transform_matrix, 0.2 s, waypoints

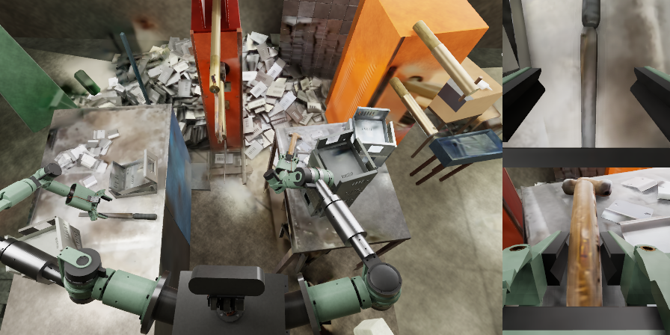R 745 -245 18, 84 -22 -49, -26 -97 0, 29. L 394 633 50, 1 -46 -89, -100 -1 0, 75. Camera -104 -48 1385, 49 1 -87, 3 -100 1
right matrix: 0.473 -0.257 0.843 0.745 -0.124 -0.967 -0.225 -0.245 0.872 0.002 -0.489 0.018; gripper: 0.029
left matrix: 0.007 -1.000 0.005 0.394 -0.887 -0.009 -0.463 0.633 0.463 -0.001 -0.887 0.050; gripper: 0.075

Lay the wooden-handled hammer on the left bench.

right matrix: 0.470 -0.255 0.845 0.746 -0.121 -0.967 -0.224 -0.245 0.874 0.004 -0.486 0.021; gripper: 0.000
left matrix: 0.009 -1.000 -0.003 0.392 -0.888 -0.006 -0.459 0.635 0.459 0.007 -0.888 0.047
